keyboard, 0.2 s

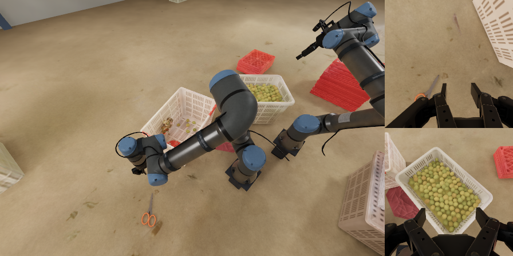R 671 495 936, -38 86 34, 69 2 73, 88. L -253 864 338, 6 100 4, 85 -7 53, 44. Camera 1096, 0 80 60, 100 0 0

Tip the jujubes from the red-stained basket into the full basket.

R> d42 w13 L> d5 r42 w34 q8 z8
